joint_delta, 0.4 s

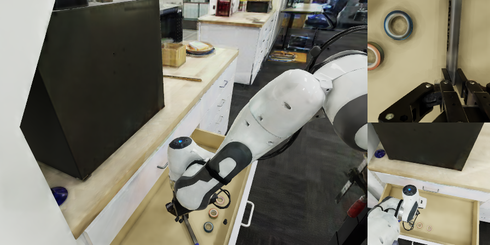R joints 11 92 -7 -58 18 147 38, 637 68 -278, -6 5 -100, 68 73 0, 14. Camera 446 483 467, 35 -75 -57, -91 -42 0

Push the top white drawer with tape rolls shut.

R499509500513499496502514
